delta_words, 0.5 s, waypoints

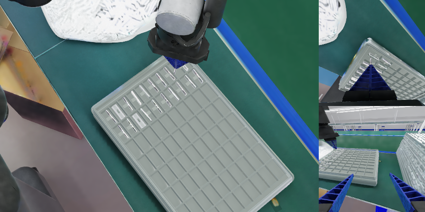R 54 944 -2, 64 30 71, 74 2 -68, 103. L 37 998 404, 0 100 0, 96 0 -27, 2. Camera 1105, 0 96 30, 100 0 0

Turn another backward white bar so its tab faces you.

L right 1 up 2 away 3 cw 58 close 2
